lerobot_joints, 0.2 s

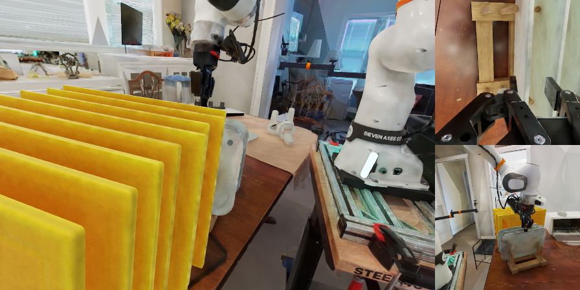R joints 1 1 5 -138 23 137 -13, 478 91 266, -3 26 -96, -1 97 26, 38. Camera 258 657 420, 25 -88 -41, -95 -30 7
{"j1.pos": 0.7, "j2.pos": 0.9, "j3.pos": 4.6, "j4.pos": -138.2, "j5.pos": 23.2, "j6.pos": 137.5, "j7.pos": -12.9, "grip.pos": 43}

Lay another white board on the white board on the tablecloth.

{"j1.pos": 1.7, "j2.pos": 6.7, "j3.pos": 5.9, "j4.pos": -138.6, "j5.pos": 25.8, "j6.pos": 145.2, "j7.pos": -14.9, "grip.pos": 44}
